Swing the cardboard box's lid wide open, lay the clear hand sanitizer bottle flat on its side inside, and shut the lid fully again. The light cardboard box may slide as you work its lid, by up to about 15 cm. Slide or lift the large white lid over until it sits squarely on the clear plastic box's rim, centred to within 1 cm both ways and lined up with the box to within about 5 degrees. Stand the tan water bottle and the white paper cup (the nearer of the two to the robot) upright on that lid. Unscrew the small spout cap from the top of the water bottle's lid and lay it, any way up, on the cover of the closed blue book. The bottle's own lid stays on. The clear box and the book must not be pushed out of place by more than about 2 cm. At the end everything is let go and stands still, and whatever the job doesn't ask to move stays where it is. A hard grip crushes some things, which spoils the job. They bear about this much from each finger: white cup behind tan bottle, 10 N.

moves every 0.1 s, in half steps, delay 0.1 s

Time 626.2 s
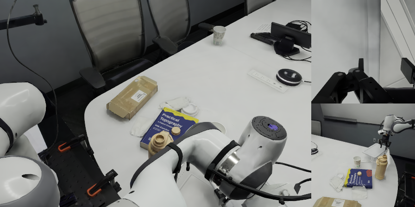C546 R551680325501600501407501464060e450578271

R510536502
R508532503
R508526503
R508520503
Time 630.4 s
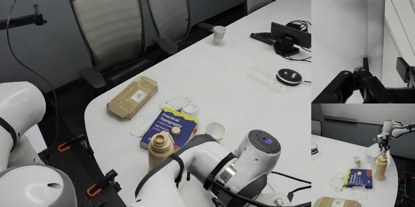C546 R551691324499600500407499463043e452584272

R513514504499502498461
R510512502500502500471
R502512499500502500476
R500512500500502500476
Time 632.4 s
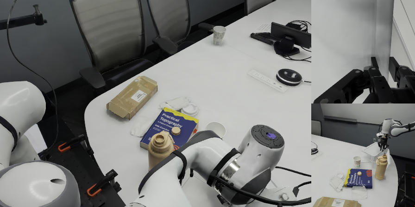C546 R555688326502600501407502462023e453583273

R482468491
R483472493
R486478494
R487488497
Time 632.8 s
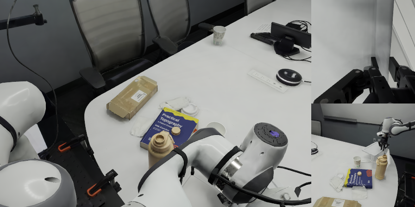C546 R554685325500600500407501463023e452582273

R491498500
R496502502
R501504502
R503504501
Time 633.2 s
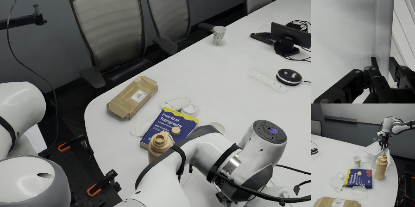C546 R552683325500600500407500463023e452580272

R503504501
R503504501
R503504501
R503504501
R503504501
R503504501
R503504501
R505502502
R505502502
R505502502
R505502502
R504502503
R505502504
R505502504
R505502504
R504500503
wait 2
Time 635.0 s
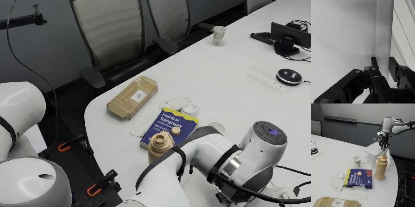C546 R552684325500600500407500463023e452580272

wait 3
R480500492500486500490
R460500487500472500490
R438500480500460500490
R423498472499454498490
R416494467499450498490
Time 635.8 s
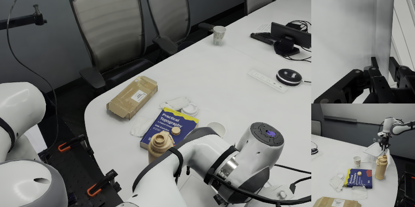C546 R549685325498600501412499453023e449580271

R417490466498450496490
R436486472497462495490
R443488475495464496490
R449488479494464496490
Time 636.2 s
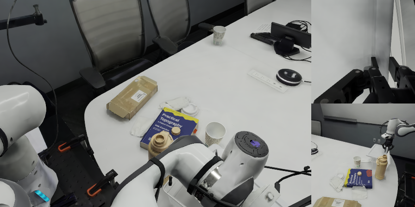C546 R539686321498600503422500437023e442580266

R452490480494464496490
R463490481494472496490
R471496483495480496490
R478500484495486496490
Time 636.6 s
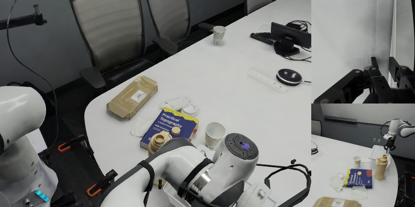C546 R534686320498600502431500428023e438579264

R481506485495490496490
R481512485495490496490
R481514485495490496490
R482514487496490497490
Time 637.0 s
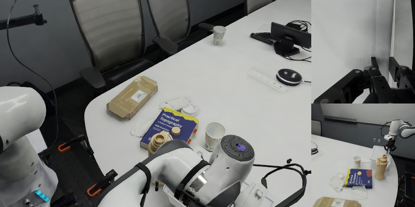C546 R533687320499600502433501426023e437579263

R485508488496492497490
R487502488496494497490
R490500489496494497490
R490498489496494497490
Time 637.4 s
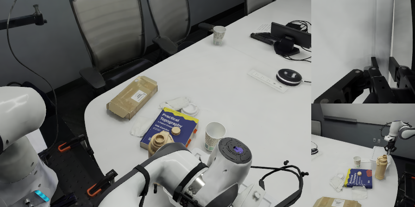C546 R532689319498600502433500425023e437579263

R490498489496494497490
R490498489496494497490
R489498492496494497490
R491498491
R495496494
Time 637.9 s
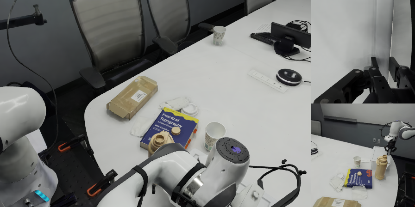C546 R532689319499600501435500424023e436579263

R497496495
hold
hold
hold
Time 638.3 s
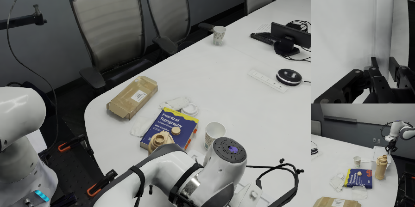C546 R531689318500600500436500423023e435578263

hold
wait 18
R499506503
R500512504
R500516504
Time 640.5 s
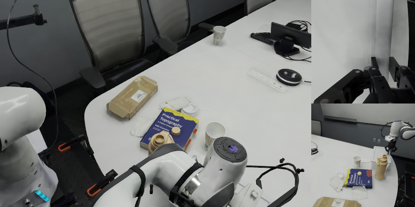C546 R531689318500600499436499423023e436577263

R502518504
R501514502500502500523
R500512500500500500523
R499510498500500500523
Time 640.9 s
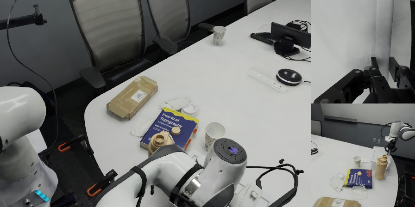C546 R531690318500600500436500423027e436578263

R499508498500500500515
R500506500500500500507
R500504500
R500504500
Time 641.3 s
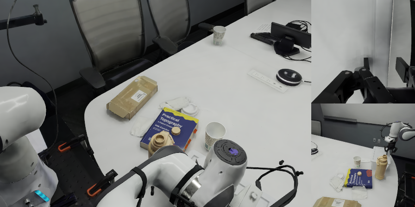C546 R531691318500600500436500423046e436578263

hold
hold
hold
hold
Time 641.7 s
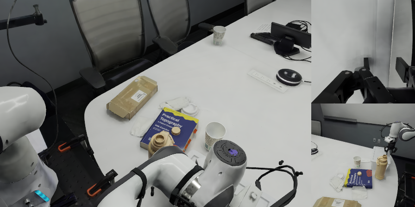C546 R531691318500600501436500423046e436579263

hold
R498480496
R496462497
R496424500498506501540
R492390502498510501540
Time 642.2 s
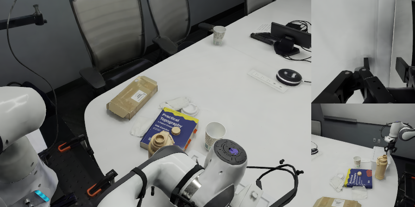C546 R532690319501600500436501423047e436579263

R481370507499526503539
R469366509499538503530
R460368509497546504522
R454370512496550506513
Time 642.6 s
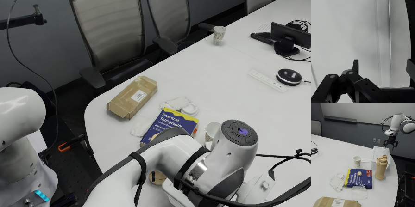C546 R535675320502600502429503430075e434575263

R452378516495552507500
R450386521495554507500
R447400532495554507500
R441412539495554507500
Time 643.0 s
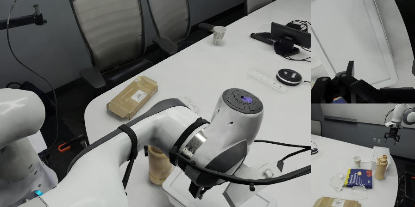C546 R532655324502600503412504453088e429565263

R435430549495554507500
R430444556494554505500
R426462562492552506500
R423474569492552506500e485444523
